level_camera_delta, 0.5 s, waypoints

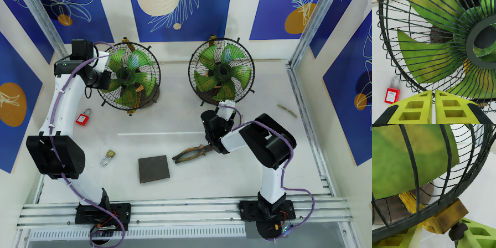R 166 871 588, 41 25 88, 90 4 -43, 27. L -324 707 607, -1 83 55, 98 11 -15, 0. Camera 962, -1 86 51, 100 2 0

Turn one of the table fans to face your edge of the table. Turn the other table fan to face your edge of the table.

R528500490502514498481 L531463518516511485500
